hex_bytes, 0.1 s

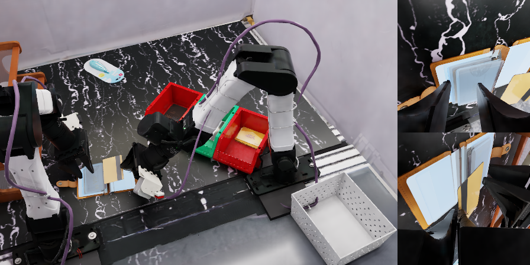R -197 912 711, -74 65 -16, -64 -76 -13, 2. L -313 935 722, 33 94 6, 92 -34 21, 31. Camera 964, 0 74 68, 100 0 0

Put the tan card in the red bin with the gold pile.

7F17E57538377B8878FFF800800800800800800A48
